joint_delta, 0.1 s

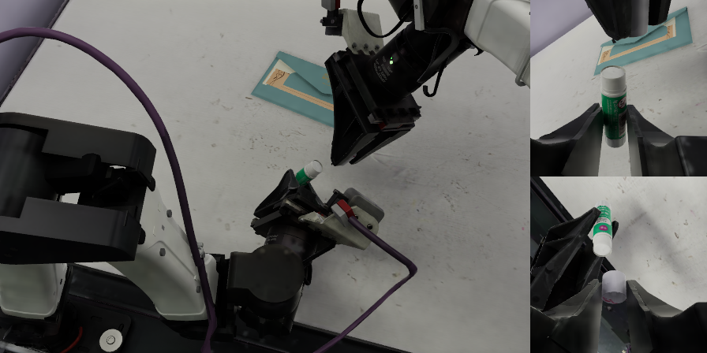R joints 37 112 107 -75 -31 -1, 252 -13 172, -17 50 -85, 60 -63 -49, 19. L joints -79 106 29 75 -75 30, 227 35 114, 100 -7 0, -6 -85 -52, 19. Camera -120 -10 702, 50 13 -86, 26 -97 0

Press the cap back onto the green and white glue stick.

R510501489527477506481 L500500500500500500481
